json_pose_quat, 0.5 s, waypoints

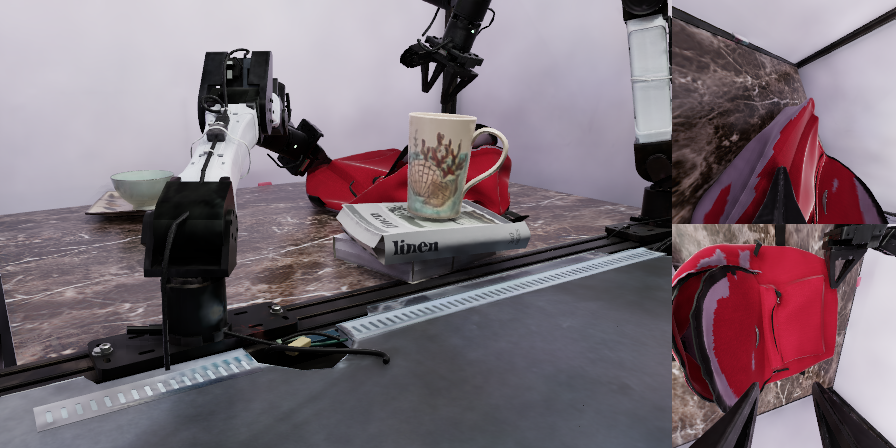R 352 -200 225, 37 14 -92, 93 4 38, 55. L 538 -61 87, 28 -88 -38, -33 -46 83, 0. Camera -552 563 269, 83 -49 -25, -51 -86 -1
{"right": {"position": [0.352, -0.200, 0.225], "rotation": [0.089, 0.668, 0.717, 0.180], "gripper": 0.055}, "left": {"position": [0.538, -0.061, 0.087], "rotation": [0.517, 0.827, -0.070, 0.211], "gripper": 0.000}}

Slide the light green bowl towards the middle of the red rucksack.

{"right": {"position": [0.326, -0.193, 0.221], "rotation": [0.066, 0.670, 0.717, 0.181], "gripper": 0.056}, "left": {"position": [0.537, -0.058, 0.081], "rotation": [0.512, 0.833, -0.063, 0.201]}}
